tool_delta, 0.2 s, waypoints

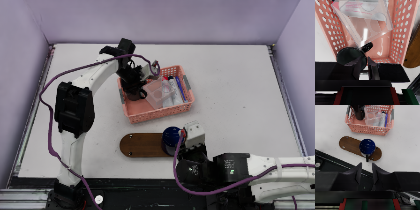R 82 769 288, -30 54 79, 93 0 36, 35. L -102 868 597, 44 89 7, 13 2 -99, 18. Camera 952, -1 86 52, 100 1 0

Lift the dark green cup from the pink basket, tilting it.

R500500500500500500501 L501501501498502500482
